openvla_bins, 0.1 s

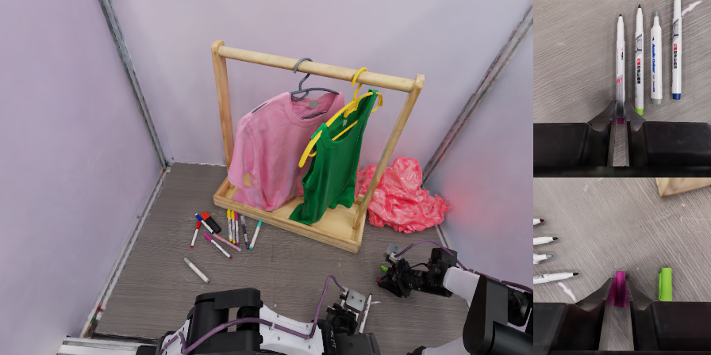R 370 333 853, -63 11 77, 60 -57 56, 13. L 200 422 766, 36 -3 93, 88 35 -32, 9. Camera 864, 1 -69 -73

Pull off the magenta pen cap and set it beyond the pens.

128 128 128 128 128 128 0 128 128 129 128 128 127 0
